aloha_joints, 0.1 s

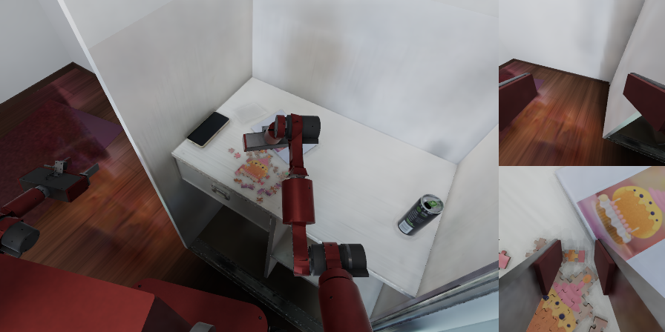R joints 147 -96 -101 -51 11 78 -8, 684 -143 28, 47 18 -87, 37 -93 0, 34. L joints -63 -91 106 -130 24 39 -17, 462 410 44, 92 -3 -40, -2 -100 1, 92. Camera 54 -236 802, 57 13 -81, 23 -97 0
[-1.102, -1.585, 1.858, -2.276, 0.422, 0.684, -0.305, 1.00, 2.568, -1.667, -1.769, -0.885, 0.195, 1.358, -0.144, 0.37]

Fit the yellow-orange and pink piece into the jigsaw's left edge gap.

[-1.103, -1.578, 1.854, -2.278, 0.416, 0.688, -0.306, 1.00, 2.567, -1.684, -1.751, -0.875, 0.156, 1.349, -0.122, 0.37]
